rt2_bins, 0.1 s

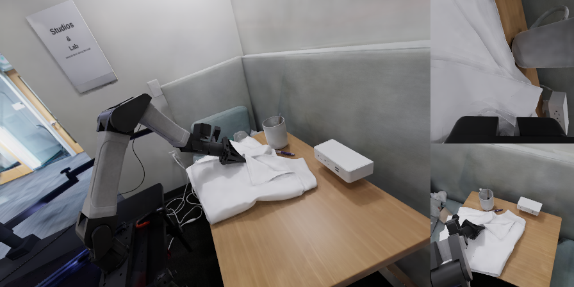R 458 186 51, 81 -17 -56, 48 -37 80, 0. Camera 307 -357 477, 12 87 -47, 87 -32 -37

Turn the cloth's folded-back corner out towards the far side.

0 129 126 128 128 128 127 255
